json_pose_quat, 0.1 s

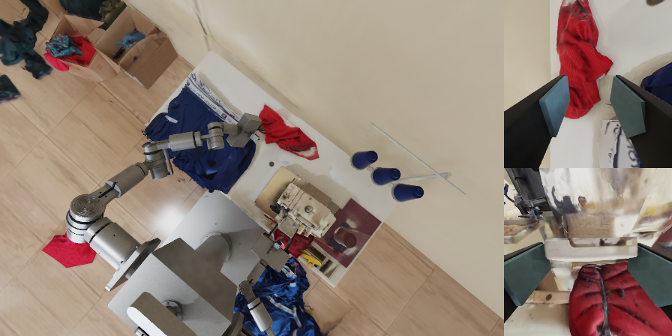R 338 -186 72, 96 2 -27, 2 -100 0, 82. L 624 186 78, 47 -44 -76, -84 2 -54, 43. Camera 369 26 1308, 9 7 -99, 63 -78 0
{"right": {"position": [0.338, -0.186, 0.072], "rotation": [0.006, -0.798, -0.005, -0.603], "gripper": 0.082}, "left": {"position": [0.624, 0.186, 0.078], "rotation": [0.040, -0.610, 0.714, -0.341], "gripper": 0.043}}

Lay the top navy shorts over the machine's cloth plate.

{"right": {"position": [0.339, -0.188, 0.074], "rotation": [0.004, -0.796, -0.007, -0.606]}, "left": {"position": [0.614, 0.192, 0.087], "rotation": [0.039, -0.622, 0.706, -0.337], "gripper": 0.044}}
